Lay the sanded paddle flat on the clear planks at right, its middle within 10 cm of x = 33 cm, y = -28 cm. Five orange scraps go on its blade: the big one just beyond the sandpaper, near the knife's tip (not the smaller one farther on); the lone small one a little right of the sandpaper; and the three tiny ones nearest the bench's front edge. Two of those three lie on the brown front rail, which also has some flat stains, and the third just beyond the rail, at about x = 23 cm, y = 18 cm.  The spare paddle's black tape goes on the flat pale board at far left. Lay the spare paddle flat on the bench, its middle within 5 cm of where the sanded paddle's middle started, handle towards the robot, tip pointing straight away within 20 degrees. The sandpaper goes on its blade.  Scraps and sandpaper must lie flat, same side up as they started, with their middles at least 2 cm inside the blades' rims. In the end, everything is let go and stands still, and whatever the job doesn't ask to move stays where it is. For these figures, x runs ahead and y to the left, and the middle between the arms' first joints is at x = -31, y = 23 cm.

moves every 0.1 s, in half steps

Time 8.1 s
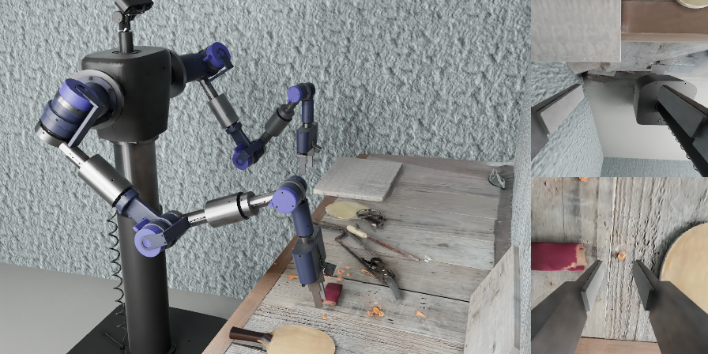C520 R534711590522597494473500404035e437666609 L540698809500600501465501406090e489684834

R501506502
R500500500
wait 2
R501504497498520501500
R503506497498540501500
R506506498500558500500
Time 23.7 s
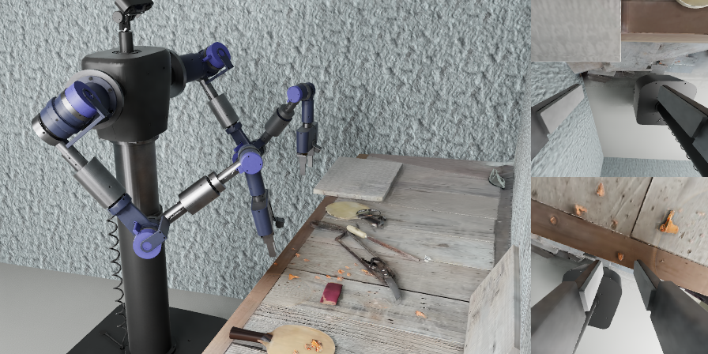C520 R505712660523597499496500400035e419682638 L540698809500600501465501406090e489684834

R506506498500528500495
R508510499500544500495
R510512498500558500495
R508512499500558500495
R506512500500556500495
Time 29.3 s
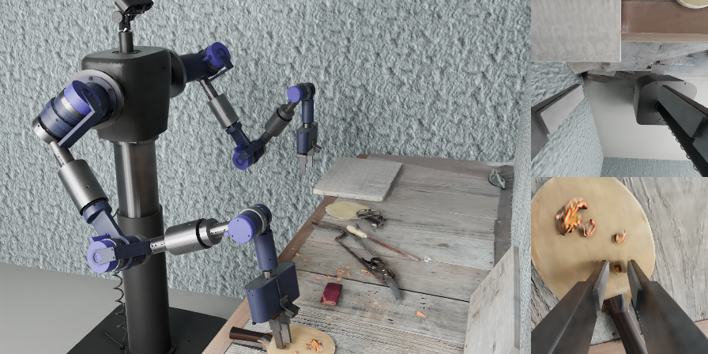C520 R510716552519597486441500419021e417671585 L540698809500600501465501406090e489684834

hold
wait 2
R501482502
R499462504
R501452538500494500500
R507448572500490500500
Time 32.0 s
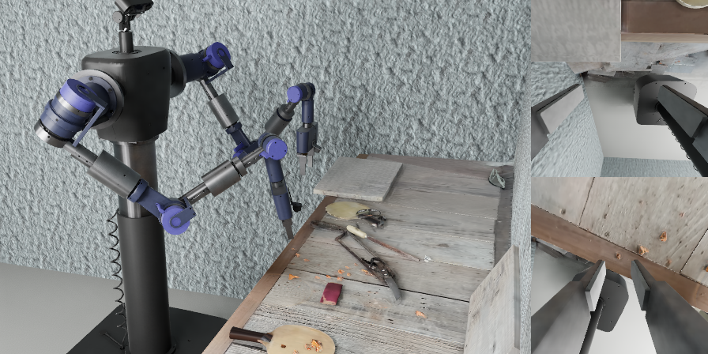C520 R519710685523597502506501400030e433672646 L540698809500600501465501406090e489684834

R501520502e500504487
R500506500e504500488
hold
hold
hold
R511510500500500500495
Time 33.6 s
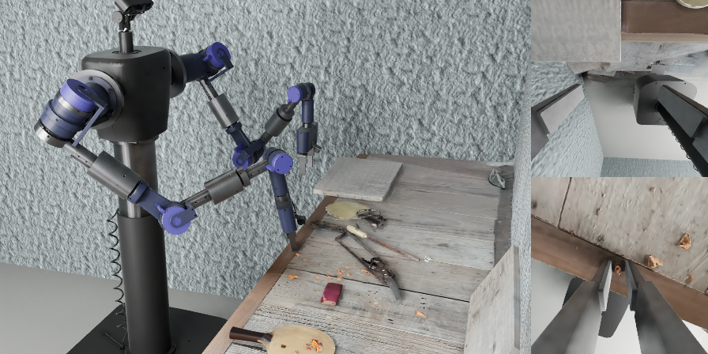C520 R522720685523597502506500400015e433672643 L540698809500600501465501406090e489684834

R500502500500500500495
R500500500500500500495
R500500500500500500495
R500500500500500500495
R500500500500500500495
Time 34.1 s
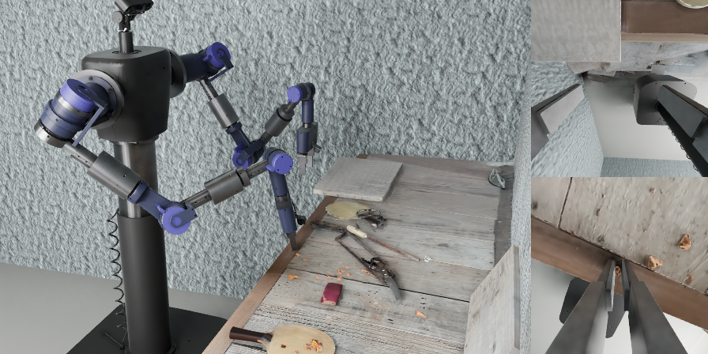C520 R522720685523597502506500400007e433672643 L540698809500600501465501406090e489684834

R500500500500500500495
R500500500500500500495
R499492498500500500507
R499482498
R500474489
R499468479
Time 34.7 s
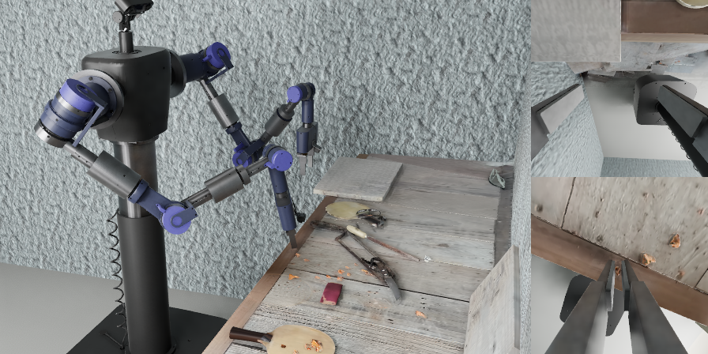C520 R522717683523597502506500400008e434672642 L540698809500600501465501406090e489684834

R498476477
R499484479
R500492487
R501498496e505498490
Re505498492
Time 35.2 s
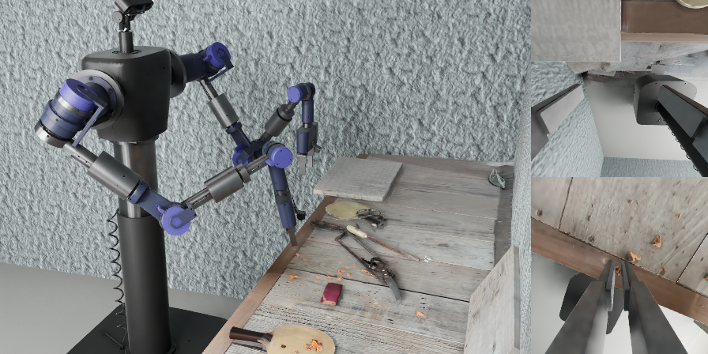C520 R521714680523597502506500400007e434671639 L540698809500600501465501406090e489684834

hold
hold
hold
R499500485
R497500469
R496498436
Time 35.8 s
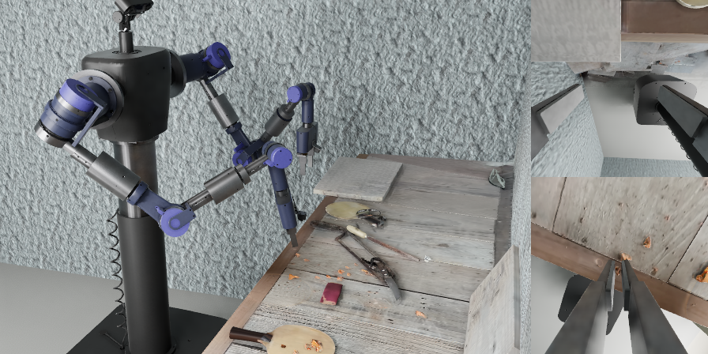C520 R522713675523597502506500400007e434672635 L540698809500600501465501406090e489684834

R493498411
R490500384
R489500370
R488498362
R489498364
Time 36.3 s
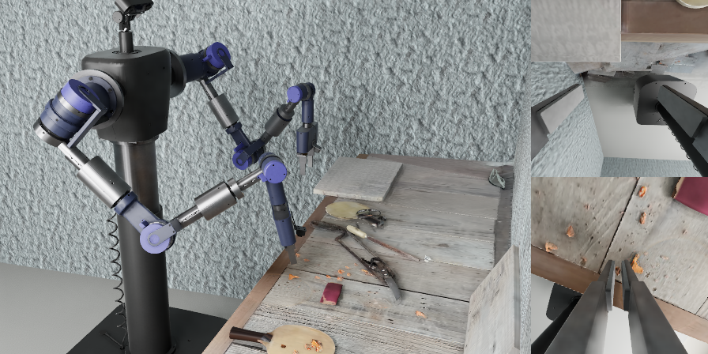C520 R519712644523597502506500400007e429675616 L540698809500600501465501406090e489684834

R489498364
R487498364
R487498364
R489496364
R489496364e476490439
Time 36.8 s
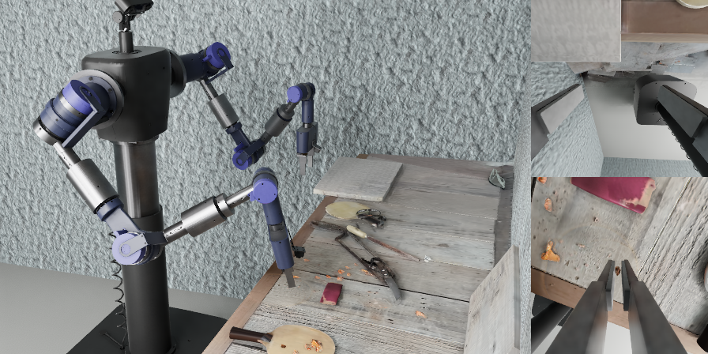C520 R516711609523597501506500400007e422674596 L540698809500600501465501406090e489684834

R487498364e475488443
R487498364
R489496364
R489496370
R489496376
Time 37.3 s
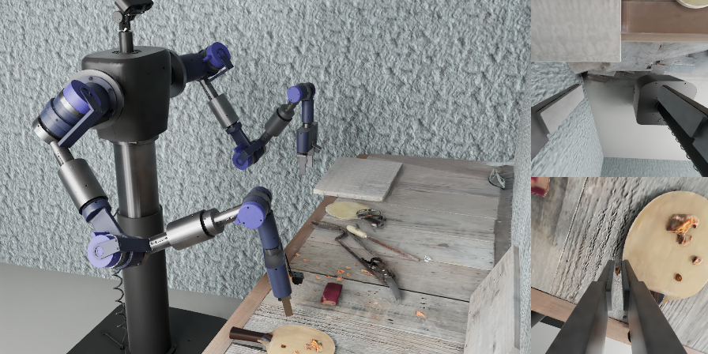C520 R513711574523597501506500400007e416669581 L540698809500600501465501406090e489684834

R491510412
R495524444
R497524475
R499520492
R500512500
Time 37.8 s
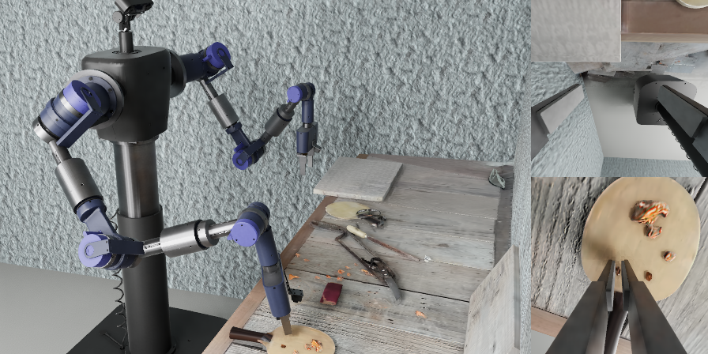C520 R512715563523597501505500400007e414668576 L540698809500600501465501406090e489684834

R501506502
R500504500500500500514
R500502500500500500510
hold
hold
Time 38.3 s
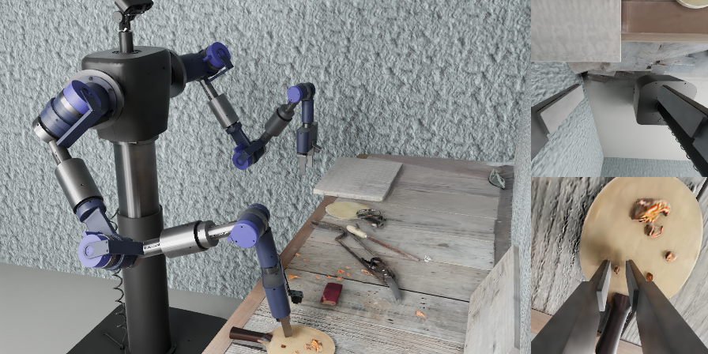C520 R512715563523597501505500400017e414668577 L540698809500600501465501406090e489684834

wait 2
R501480502
R499458504
R503450544
R508448582
R513470617
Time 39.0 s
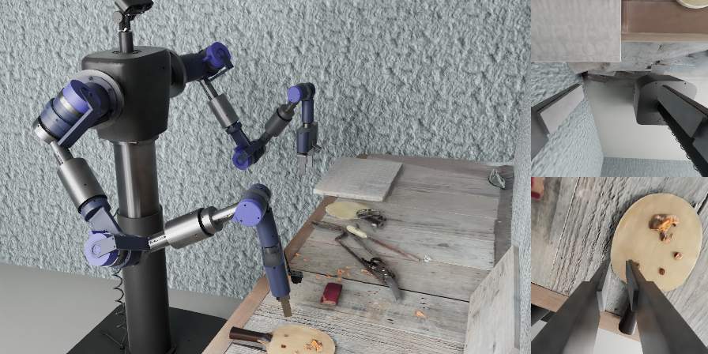C520 R513706575523597501505500400017e417668580 L540698809500600501465501406090e489684834

R514490633
R514498644500500500506
R511498643500502500506
R512496645
R513496642
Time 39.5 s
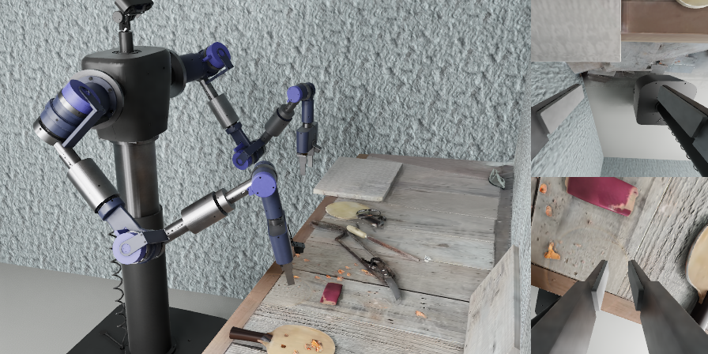C520 R516706612523597501503500400023e425673599 L540698809500600501465501406090e489684834

R513496642500500500505
R514496644500500500505e531504597
R514494644e530500600
R512494645
R512496645500502500500
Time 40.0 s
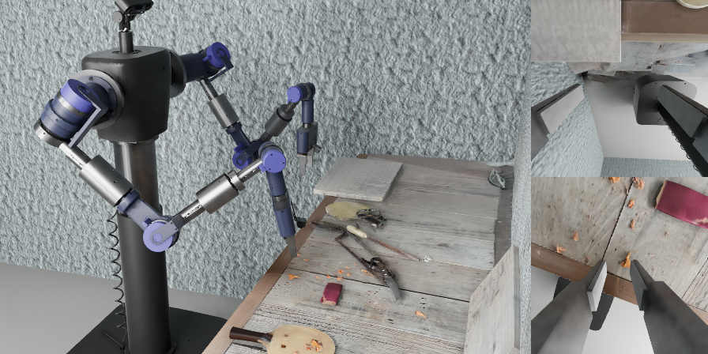C520 R520705649523597501502500400028e432673622 L540698809500600501465501406090e489684834

R512496645
R511508624500500500506
R510522603500500500506
R504532558
R502534523
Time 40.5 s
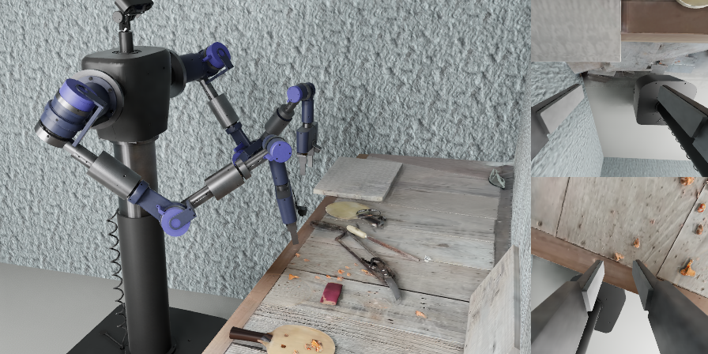C520 R522709674523597501502500400034e435671638 L540698809500600501465501406090e489684834

R501522502
R498506501
hold
hold
R508514499500504500500
R516526498500506500500
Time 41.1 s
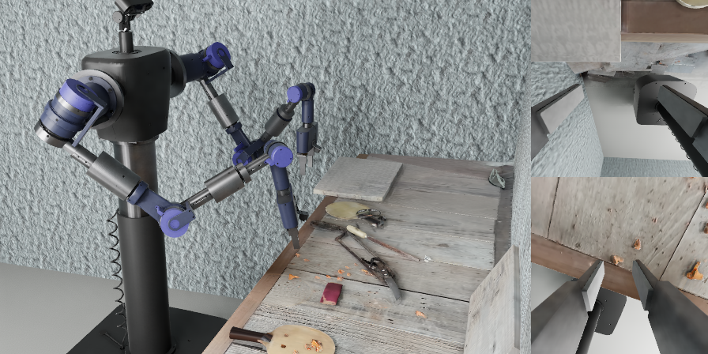C520 R523713674523597500500500400034e434671638 L540698809500600501465501406090e489684834

R515532499500504500496
R511534500
R504526501
R500518500
R500510500500502500495
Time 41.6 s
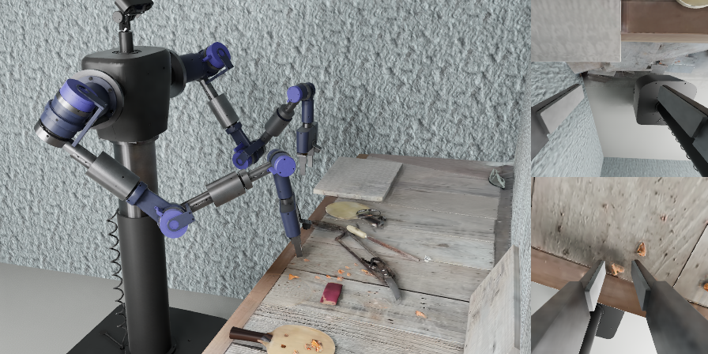C520 R525719674523597500498500400029e434672639 L540698809500600501465501406090e489684834

R500508500500502500495
R500506500500500500495
R498504501500500500495
R500502500500500500495
R500500500500500500495
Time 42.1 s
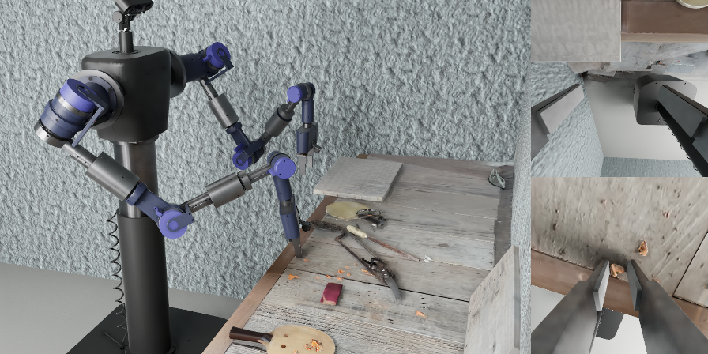C520 R525720674523597500498500400020e433672639 L540698809500600501465501406090e489684834

R500500500500500500495
R500500500500500500495
R500500500500500500495
R500500500500500500495
R500500500500500500495
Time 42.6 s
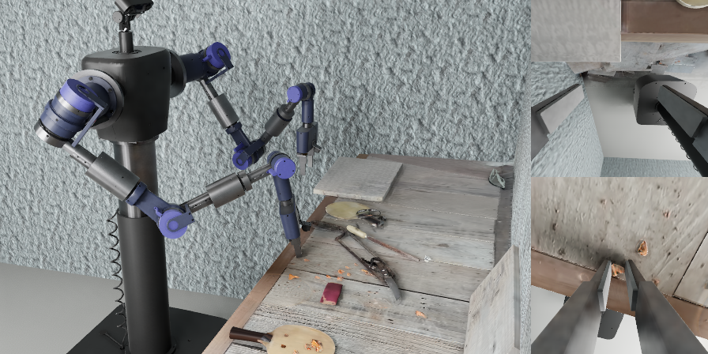C520 R525720674523597500498500400016e433672639 L540698809500600501465501406090e489684834

R500490500500500500495
R499482498500500500507
R500474487
R501468478
R500476477
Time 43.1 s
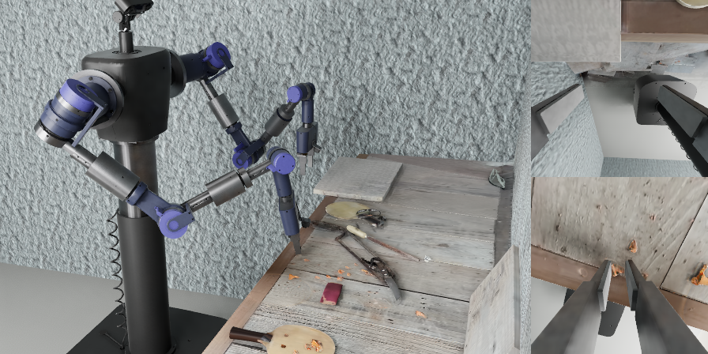C520 R524716671522597499498500400016e434672638 L540698809500600501465501406090e489684834

R499484479
R500494487
R501498496
hold
hold
R501500485
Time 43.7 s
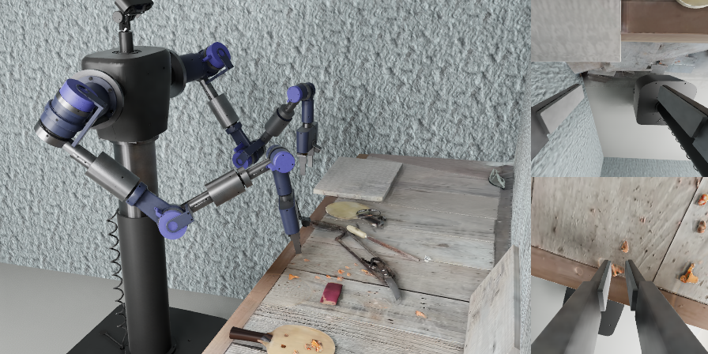C520 R524714668523597499498500400016e434672635 L540698809500600501465501406090e489684834

R499500468
R498498435
R497498410
R496498382
R495498370
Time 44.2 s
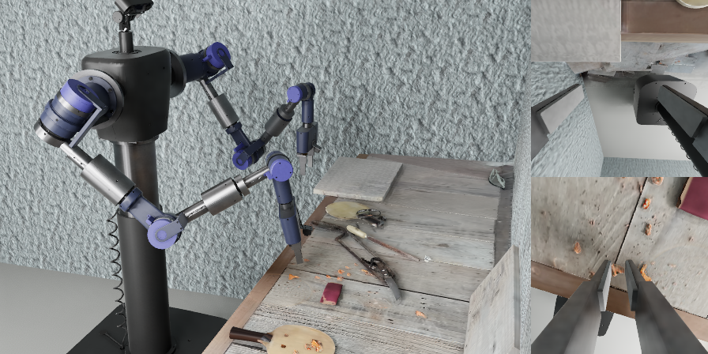C520 R524713647523597500498500400016e432673623 L540698809500600501465501406090e489684834

R495498363
R493498364
R493496364
R495496363
R495496363
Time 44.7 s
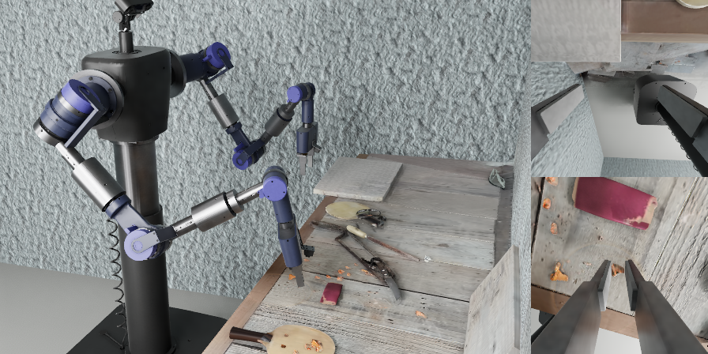C520 R523712612523597499498500400016e427672602 L540698809500600501465501406090e489684834

R495496363
R493496364
R493496364
R495498370e490480450
R496498376e495478457
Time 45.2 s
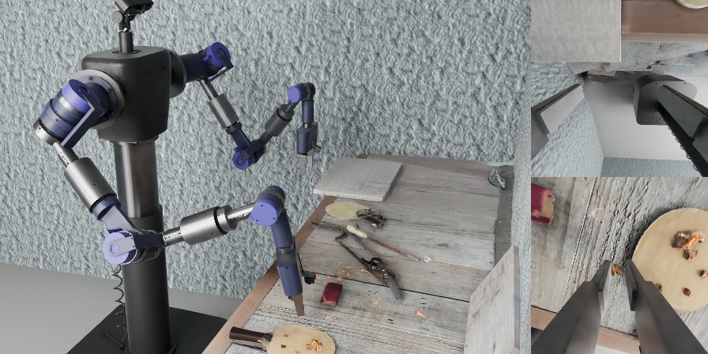C520 R521712577523597499499499400016e423668587 L540698809500600501465501406090e489684834

R497510414
R499522443
R499524475
R499518492
R500512500
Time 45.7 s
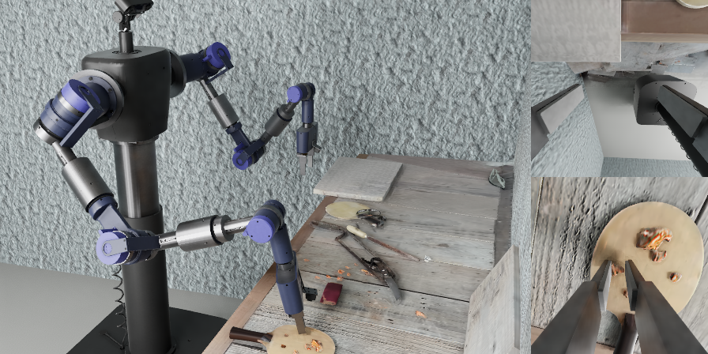C520 R521715566523597499498499400016e422666583 L540698809500600501465501406090e489684834

R500508500
R500504500500500500514
R501502502500500500511
hold
hold
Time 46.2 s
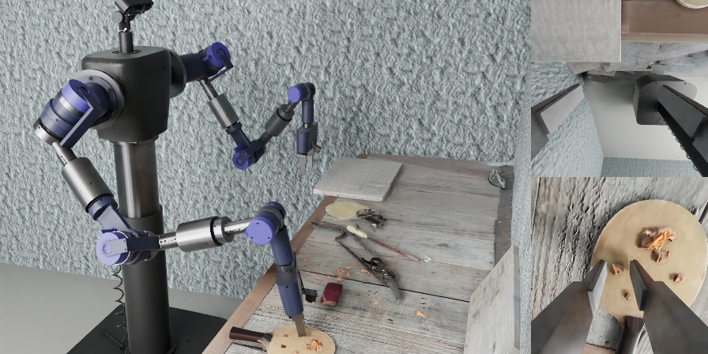C520 R521716566523597499498499400027e422666583 L540698809500600501465501406090e489684833

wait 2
R500482500 L512500487499494498500
R500466500 L524500472501488496500
R499448498 L548500444501478491491
R500432500 L566502425502470489491
R502444499 L581500407501464485488
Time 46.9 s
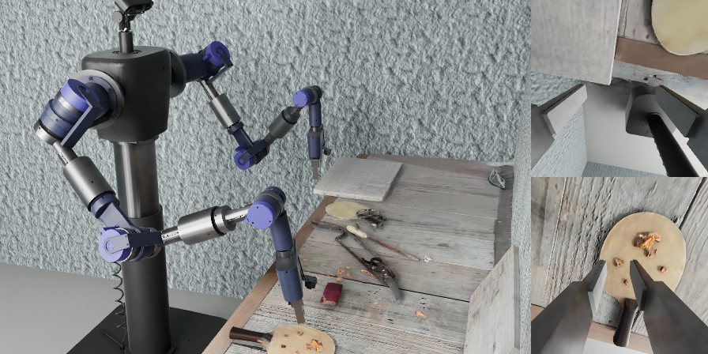C520 R520706567523597499498499400027e424664582 L551699797507600503486504401079e493681824

R502464499 L590500397500458483490
R500482500 L592500395501458485488
R500494500 L592498395503458484490
L593498392502458482488
L593498392502458482490
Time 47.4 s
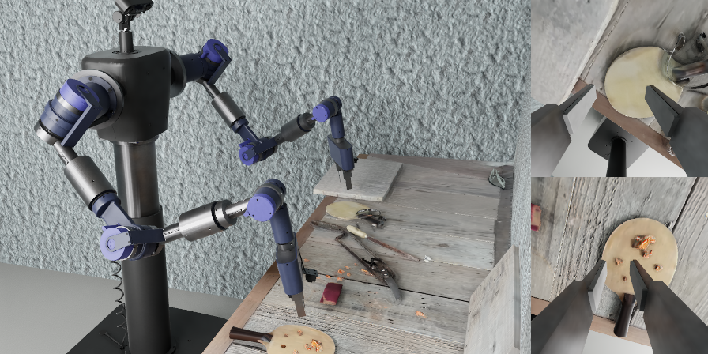C520 R520703567522597499498499400027e426663581 L576700769520597511528505404058e501670802

L593498392501458485488
L593496392501458485490
L583500406503462484489
L570504417501466485492
L542516451501482491500
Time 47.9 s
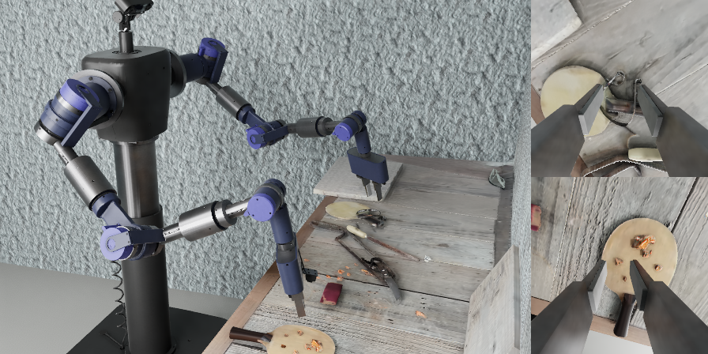C520 R520703567522597499498499400027e426663581 L597701745527594520560500420041e510650783

L516524479
L504518494
L501504497e506498506
Le507498508
hold
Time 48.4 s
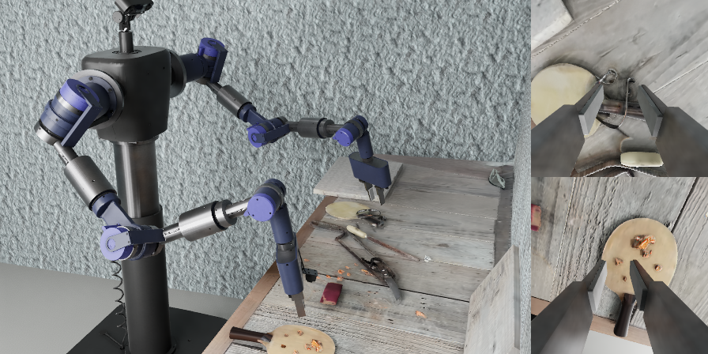C520 R520703567522597499498499400027e426663581 L598704743527594521560500420041e511647781

hold
hold
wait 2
L509518495497504499495
L517538489496506495495
L514546493499506496491
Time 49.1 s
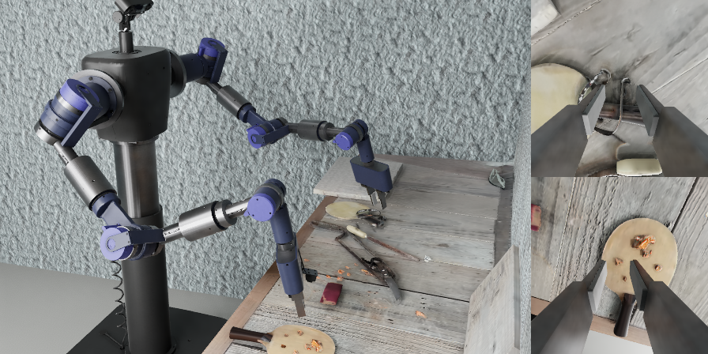C520 R520703567522597499498499400027e426663581 L600709742530594518558497419034e510648782

L509548495499504498491
L505532496
L502518499
L500510500500500500495
L500508500500500500495
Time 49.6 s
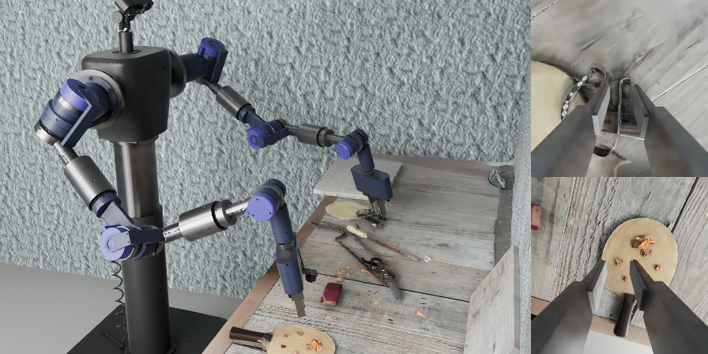C520 R520703567522597499498499400027e426663581 L601715741530594518557497418025e510649783

L500506500500500500491
L500504500500500500491
L500502500500500500491
L500500500500500500492
L500500500500500500494
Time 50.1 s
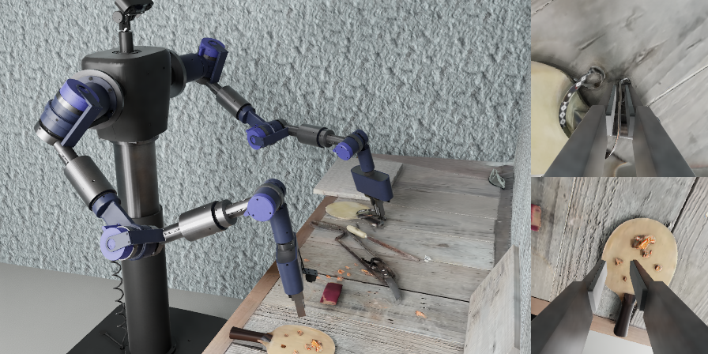C520 R520703567522597499498499400027e426663581 L601716741530594518557497418009e510649783

L500500500500500500495
L500500500500500500495
L500500500500500500495
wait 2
L501488502500500500506
L501476502
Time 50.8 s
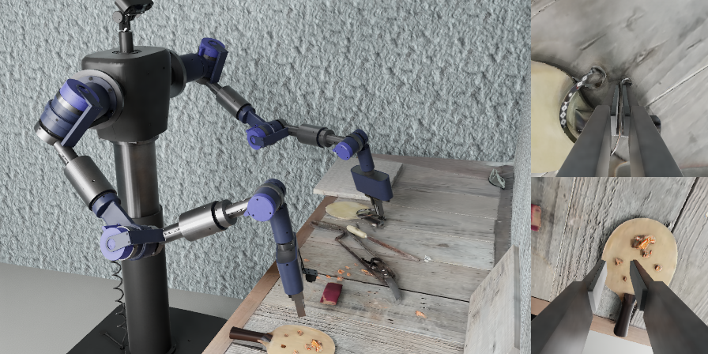C520 R520703567522597499498499400027e426663581 L601715742530594518557497418005e510650783

L497464516
L496458529
L496470531
L496482529
L498492518
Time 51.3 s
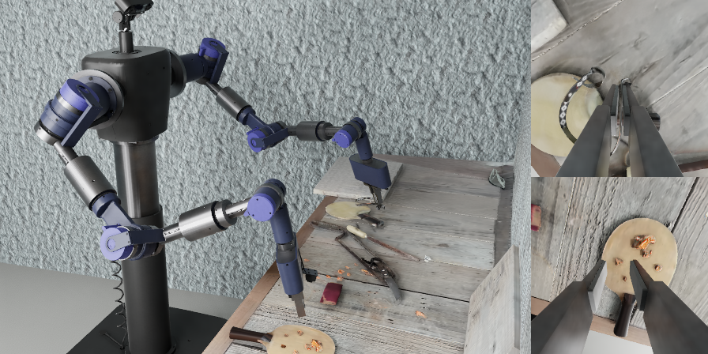C520 R520703567522597499498499400027e426663581 L600707747531593518557497418005e510653787

L500498506
hold
hold
L500500517
L500498536501500497500
L502498571500500494500
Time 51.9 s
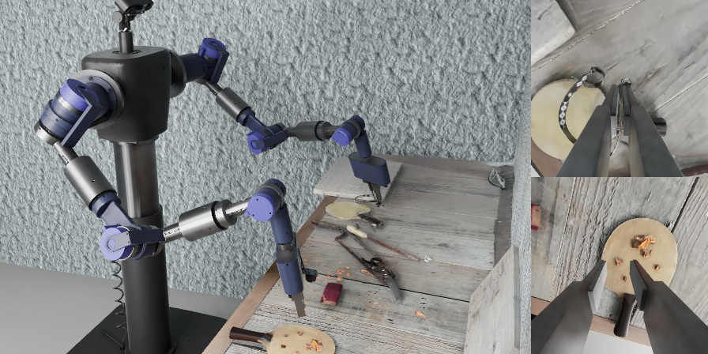C520 R520703567522597499498499400027e426663581 L600706753532593518557496418005e509657791

L503498597501500491500
L502498623501498491500
L502496633501500491500
L502496642503500490500
L504496639503498490500
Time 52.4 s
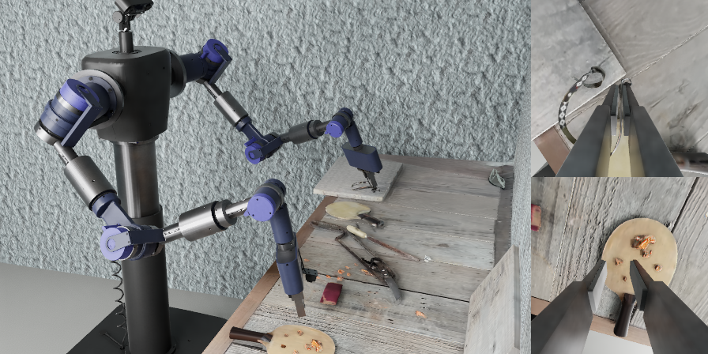C520 R520703567522597499498499400027e426663581 L601704785541589518556492417005e504672813

L503498633501498491500
L503500625500500489500
L502520587502500493500
L499540551
L499534522
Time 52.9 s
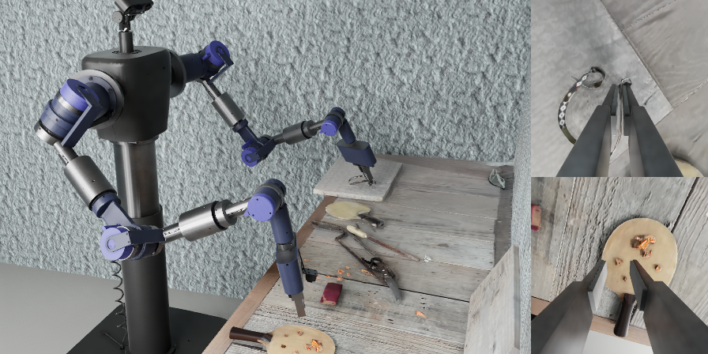C520 R520703567522597499498499400027e426663581 L602708808546587519556489418005e498679830

L498522505
L498512501500500500521
L500508500500500500521
L500504500500500500508
hold
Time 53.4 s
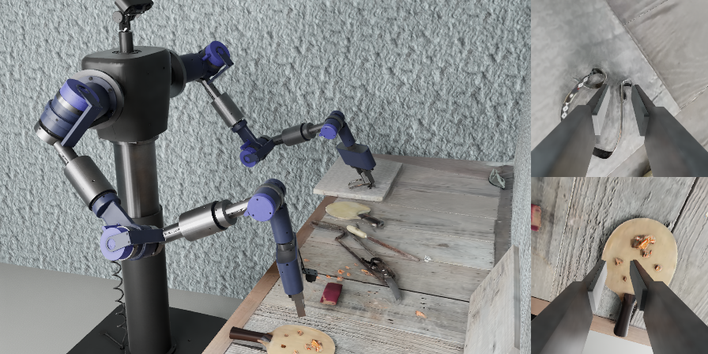C520 R520703567522597499498499400027e426663581 L602710808546587519555489417026e497679831

hold
hold
L501482497
L501462497
L497454474501516496500
L493454451500532494500
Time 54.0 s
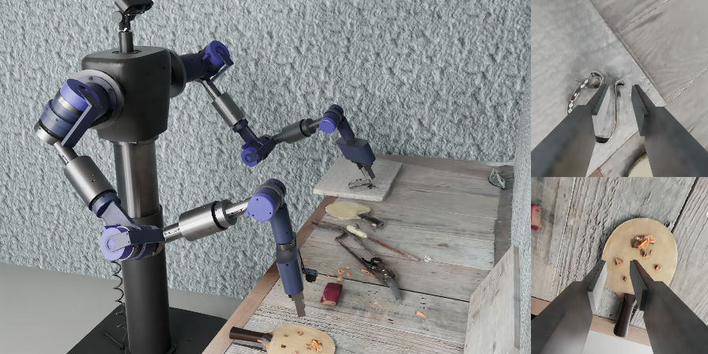C520 R520703567522597499498499400027e426663581 L601703805549586516548489413026e498679831

L488474426500550489508
L485492405502564487508
L480504399502570487508
L482502398502570487506
L481502396502568487508
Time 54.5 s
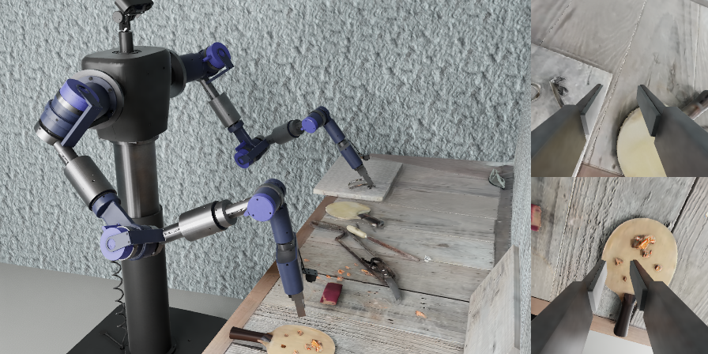C520 R520703567522597499498499400027e426663581 L598701779558579483488488401041e493682839

L481502396502568487506
L480502399502570487507
L482502398502570487506
L482502398500568487507
L482500398500568487506
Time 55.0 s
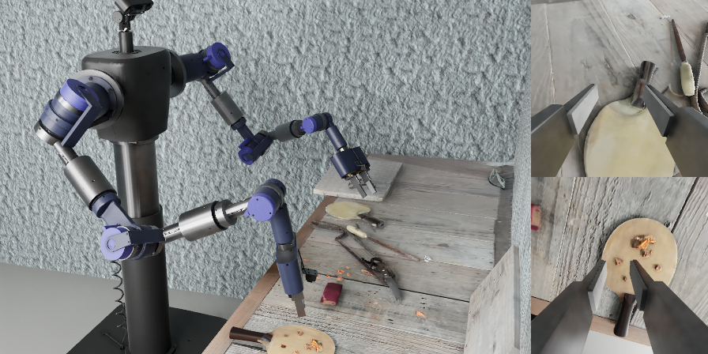C520 R520703567522597499498499400027e426663581 L592702751545573448428495431055e497678846

L485510416500558489506
L490518431498546490500
L495526462501524496500
L497530486
L499518496
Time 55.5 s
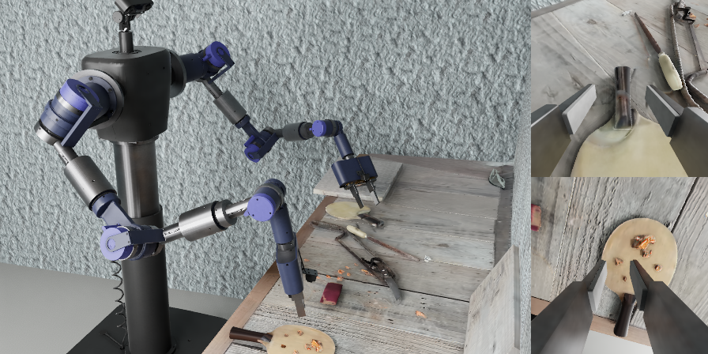C520 R520703567522597499498499400027e426663581 L591707739533571438412500453060e502675844

L500506500
hold
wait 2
L502514489500500500495
L507526478500498500495
L505534479500498500495
